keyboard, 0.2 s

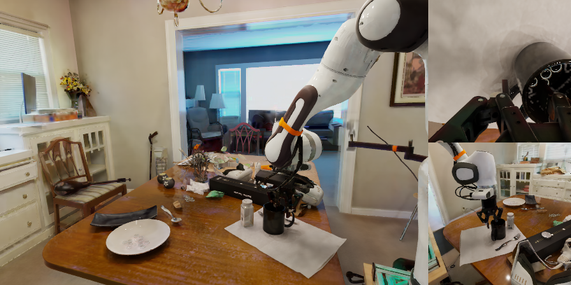R 251 431 817, 2 100 1, -74 1 68, 37. Camera 519, 0 19 98, 100 1 0

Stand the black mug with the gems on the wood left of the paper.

> x1
